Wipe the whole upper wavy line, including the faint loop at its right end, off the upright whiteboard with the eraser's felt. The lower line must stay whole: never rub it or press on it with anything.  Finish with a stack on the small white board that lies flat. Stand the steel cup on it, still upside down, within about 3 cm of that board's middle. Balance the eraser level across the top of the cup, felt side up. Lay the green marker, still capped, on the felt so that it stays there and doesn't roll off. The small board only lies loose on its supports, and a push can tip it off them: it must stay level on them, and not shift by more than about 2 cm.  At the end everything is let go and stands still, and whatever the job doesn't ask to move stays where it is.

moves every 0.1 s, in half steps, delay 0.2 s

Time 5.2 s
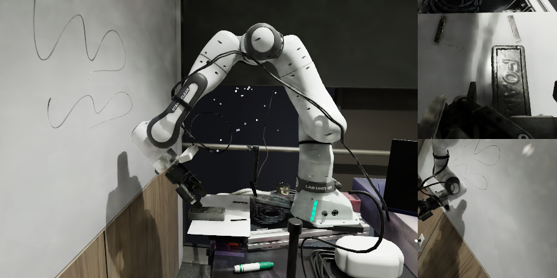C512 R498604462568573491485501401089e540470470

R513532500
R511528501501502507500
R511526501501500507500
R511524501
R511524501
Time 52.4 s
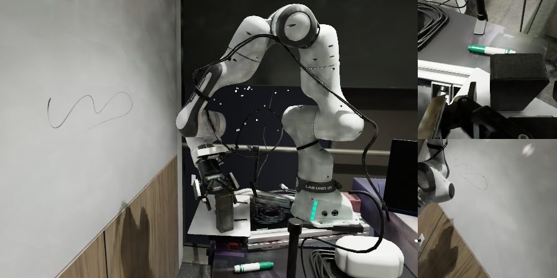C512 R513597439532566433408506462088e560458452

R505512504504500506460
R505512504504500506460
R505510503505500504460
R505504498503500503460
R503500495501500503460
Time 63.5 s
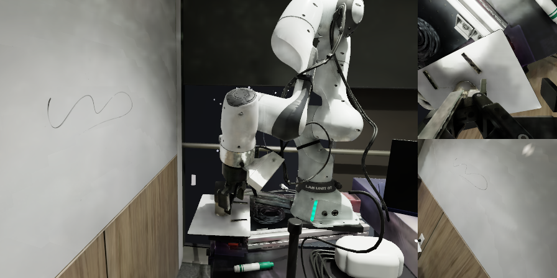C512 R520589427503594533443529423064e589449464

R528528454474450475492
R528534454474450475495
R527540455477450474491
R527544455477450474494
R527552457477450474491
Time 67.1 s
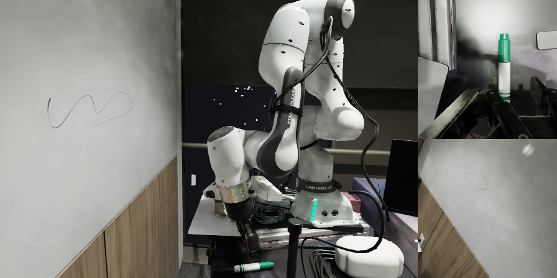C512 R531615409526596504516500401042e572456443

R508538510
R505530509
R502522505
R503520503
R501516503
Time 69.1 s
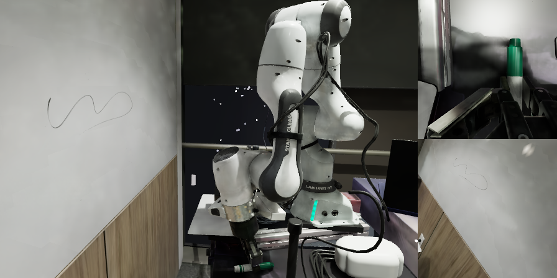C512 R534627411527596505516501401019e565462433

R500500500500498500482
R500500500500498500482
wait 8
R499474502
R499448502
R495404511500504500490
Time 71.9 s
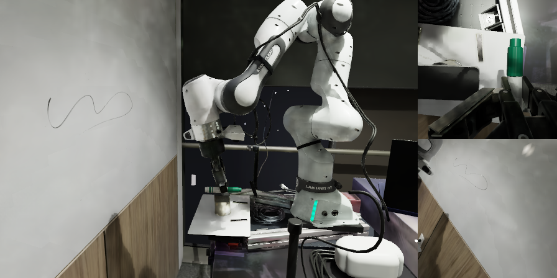C512 R513581443527596501496502400018e590450474

R514480584496510494490e531502519
R514486584496508494490
R516488556498506495490
R516496547498504495490
R517502539496504494490
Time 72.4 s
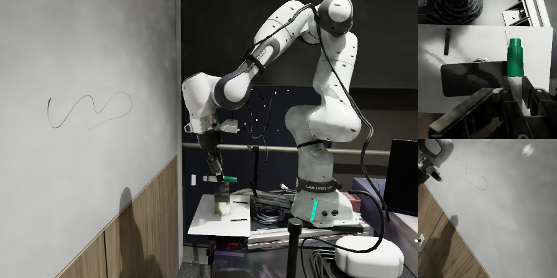C512 R512579460528596499488502401018e594450477

R517508539496504494490
R517516530496502494490
R515524520
R514526509
R510526502
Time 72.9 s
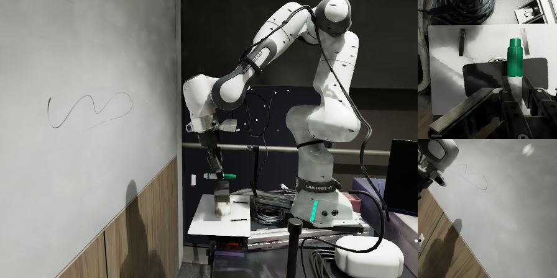C512 R513580468529596497485502401018e594450477

R507526499
R506526496
R507522494
R508520493
R507518490
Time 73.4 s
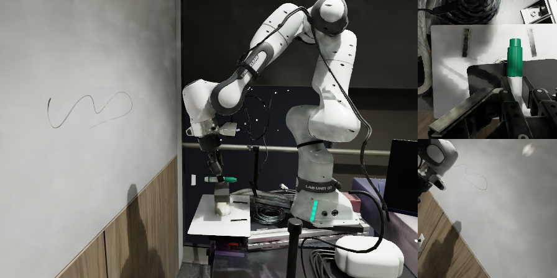C512 R513584470530595499486503401018e591450476

R507514490
R507510490494502499490
R508506488494502499490
R506504487494502499490
R506504487494502499490
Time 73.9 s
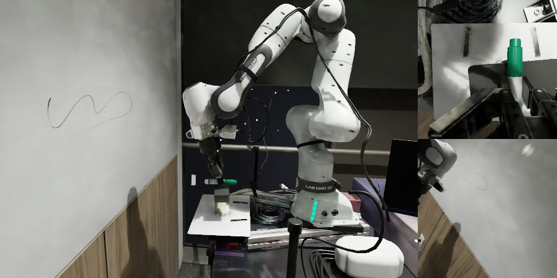C512 R513586471530595499486504401018e589450475

R506504487494502499490
R507504485494502499490
R504502486
R501500487
R500498491
R500498496
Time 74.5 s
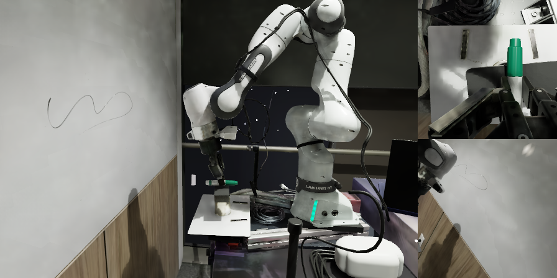C512 R514587470531595497485502401018e589450475

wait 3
R500502500
R500506500
R502508501
R502510501
R502508501
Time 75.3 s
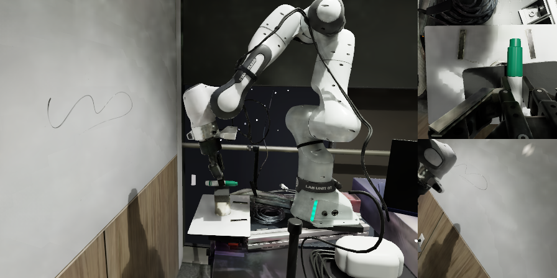C512 R514587469531595496485501401018e589450475

R500508500
R500506500502500501527
R499506502502500501526
R501504503502500501526
R501504503501500498517
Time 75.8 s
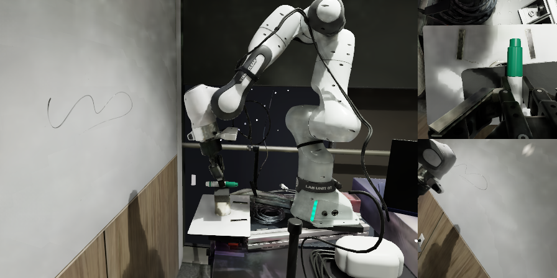C512 R514588469530595496485501401023e589450475

R501502503501500498508
hold
hold
hold
hold
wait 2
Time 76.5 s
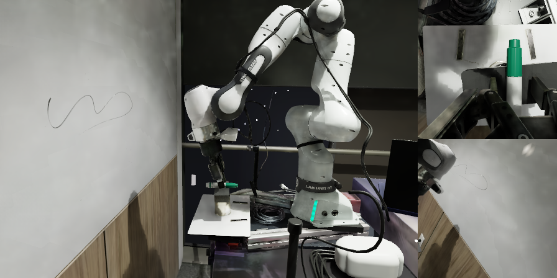C512 R514588469530595496485501401045e589450475

hold
R497478501
R497458501
R497420501500500500518
R498384499500500500518
R497366501502500501533
R500362504504500502524
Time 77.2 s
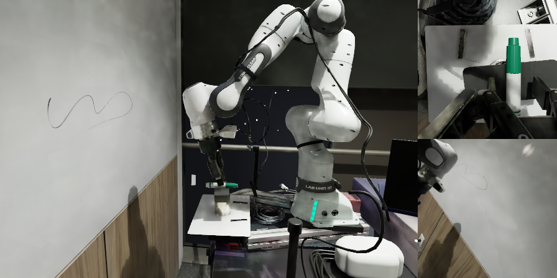C512 R513584469531595496485500401052e590450476

R504388511505502503523
R508412515506502501515
R512446517506502501506
R512470517509502500500
R513484515509502500500
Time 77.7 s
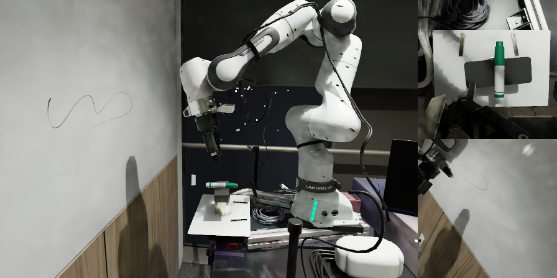C512 R511565467530595493485497401089e600451481

R513488515510502498500
R513488515510502498500
R512488517510502498500
R509488513507500499500
R507490508
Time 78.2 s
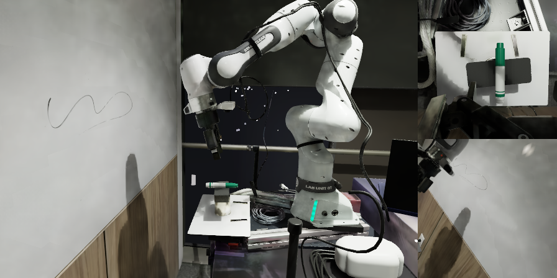C512 R512564468530595494485499401089e602452482

R505492504
hold
hold
hold
R500504500
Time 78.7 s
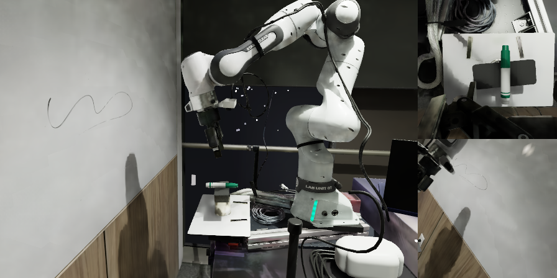C512 R513562469531595497485501401089e604452482

R500504500
R500504500
R500504500
R500504500
R501504498
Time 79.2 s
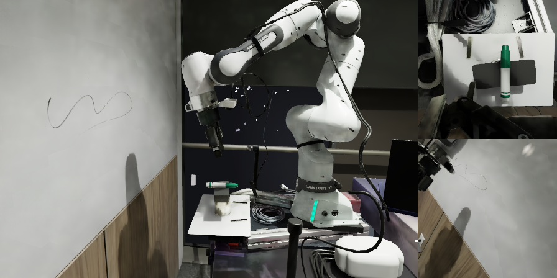C512 R513562469530595497485501401089e604452482

R500504500
R498504499
hold
hold
hold
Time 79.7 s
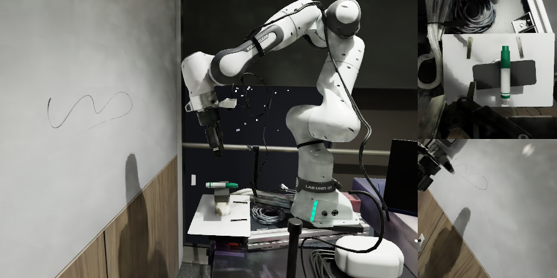C512 R513562469531595497485501401089e604452482

hold
hold
hold
hold
hold
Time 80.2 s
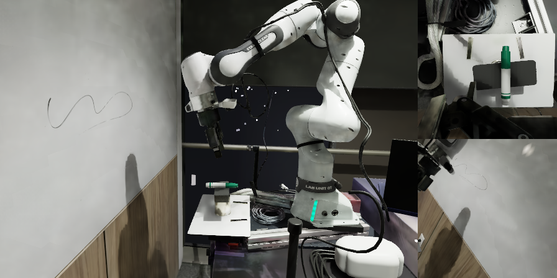C512 R513562469531595497485502401089e603452482

done
